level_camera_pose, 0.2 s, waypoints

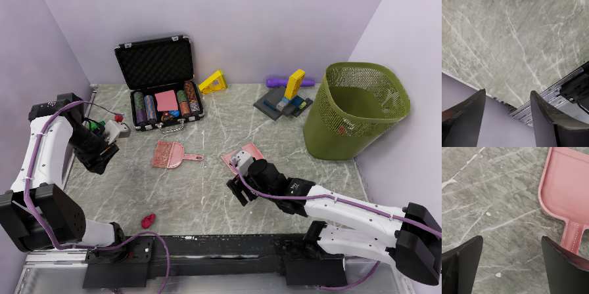R 85 763 314, -52 67 52, 68 -5 74, 70. L -368 688 348, 12 99 11, 68 0 -74, 52. Camera 858, 2 86 52, 100 -2 0
R521691329448567552568495574070 L408672337512599511568500426052

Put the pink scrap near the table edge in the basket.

R509688326435562543553497585070
